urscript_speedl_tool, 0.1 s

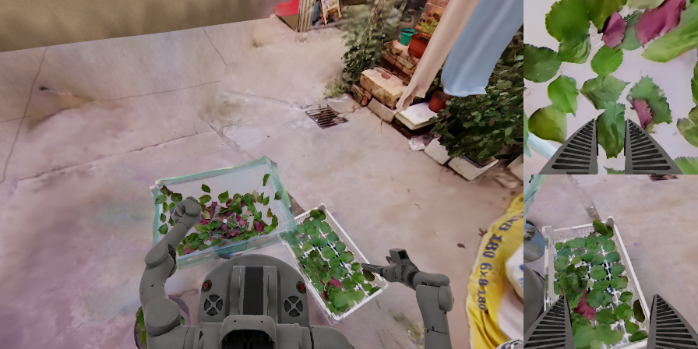R 539 1111 413, -15 82 56, 97 0 25, 119. L -495 1279 711, -46 86 23, 51 46 -73, 41. Camera 1695, 1 77 64, 100 -1 0

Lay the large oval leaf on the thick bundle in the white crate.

speedl(in_tool([0.000, 0.000, 0.000, 0.00, 0.00, 0.00]), a=5) # right
rq_move(3) # right
speedl(in_tool([0.009, 0.004, -0.025, 0.00, 0.00, 0.00]), a=5) # left
rq_move(172) # left
